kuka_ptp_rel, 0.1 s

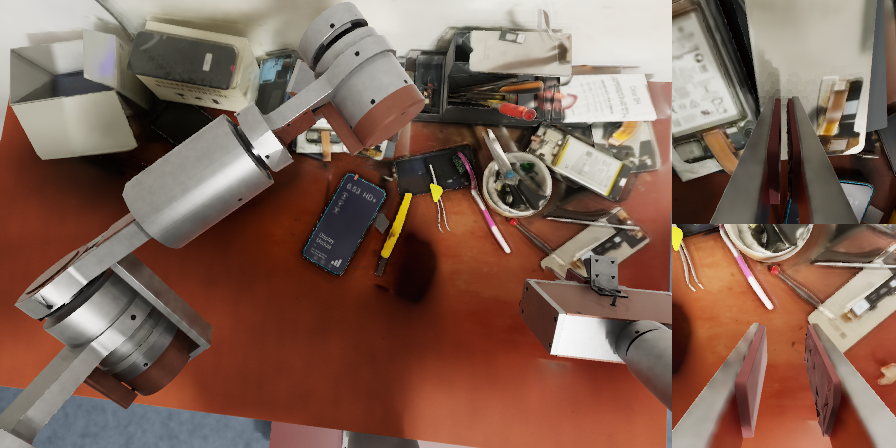R joints 142 -83 -124 -110 30 130 48, 411 -188 142, 35 0 -94, 0 -100 0, 20. L joints -141 -104 147 -50 -30 86 -35, 633 100 56, 12 -3 -99, -28 -96 -1, 3. Camera 399 61 661, 11 9 -99, 9 -99 -8

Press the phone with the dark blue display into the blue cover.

R: GRIP(18.8)
L: PTP_REL {A1 0.94, A2 0.86, A3 0.46, A4 -2.36, A5 0.85, A6 -0.19, A7 -0.95}
L: GRIP(1.9)
